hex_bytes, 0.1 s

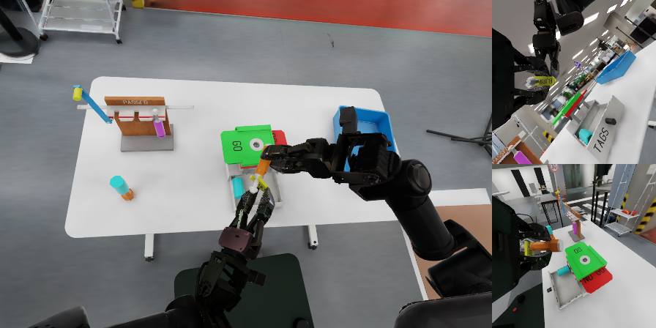R 147 589 273, -67 70 24, 66 71 -24, 26. L 139 613 202, 39 0 92, -68 68 29, 25. Camera 850, 15 91 40, 99 -16 0

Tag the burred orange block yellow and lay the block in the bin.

7FB7FA7FE800800800FFF7FA80E8048027F78ADFFF
